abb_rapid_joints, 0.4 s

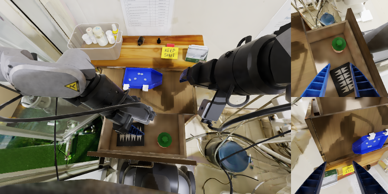R joints -119 -81 104 -138 102 -47 7, 356 -106 80, 35 28 -89, 4 95 31, 60. L joints -93 74 -96 -130 -66 -41 -45, 211 46 9, -23 -51 -83, -96 27 10, 44. Camera 135 -10 444, 39 13 -91, 10 -99 -9
T_ROB_R: MoveAbsJ [-118.7,-81.1,103.8,-137.8,102.1,-47.4,6.5], vmax, fine, tool0;
T_ROB_R: g_MoveTo 59.9;
T_ROB_L: MoveAbsJ [-93.0,73.6,-96.0,-129.6,-66.0,-40.8,-45.1], vmax, fine, tool0;
T_ROB_L: g_MoveTo 43.9;

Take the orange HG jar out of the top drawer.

T_ROB_R: MoveAbsJ [-115.9,-73.4,100.2,-136.1,114.4,-59.4,18.7], vmax, fine, tool0;
T_ROB_R: g_MoveTo 60.2;
T_ROB_L: MoveAbsJ [-89.0,65.8,-102.6,-132.3,-84.9,-24.5,-58.8], vmax, fine, tool0;
T_ROB_L: g_MoveTo 44.6;
